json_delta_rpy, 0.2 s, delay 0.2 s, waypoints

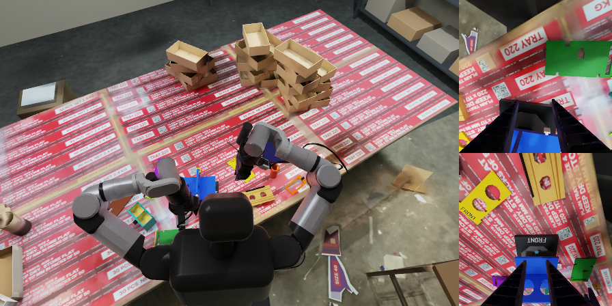R 352 -76 194, 1 21 -98, -100 4 0, 30. L 211 132 143, -19 -11 -97, -5 99 -11, 48. Camera -200 -37 1220, 55 -1 -83, -6 -100 -3

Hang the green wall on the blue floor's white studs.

{"right": {"position": {"x": 0.4, "y": 0.0, "z": -0.1}, "rotation": {"roll": 0.4, "pitch": -0.1, "yaw": 0.0}}, "left": {"position": {"x": -41.7, "y": 9.9, "z": -36.7}, "rotation": {"roll": 2.3, "pitch": 11.0, "yaw": 0.7}}}
